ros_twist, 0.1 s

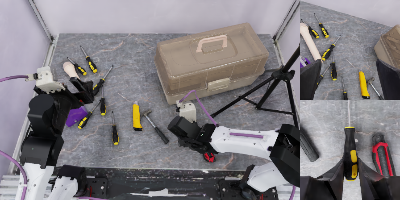R 197 -85 38, 60 12 -79, 21 -98 1, 24. L 257 276 307, 99 -4 -16, 1 -95 32, 89. Camera -169 17 962, 50 3 -87, 2 -100 -3

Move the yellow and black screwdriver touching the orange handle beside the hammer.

right_twist: {linear: {x: -0.090, y: 0.036, z: -0.001}, angular: {x: 0.00, y: 0.04, z: -0.18}}
right_gripper: {position: 0.000}
left_twist: {linear: {x: 0.000, y: 0.000, z: 0.000}, angular: {x: 0.00, y: 0.00, z: 0.00}}
left_gripper: {position: 0.089}
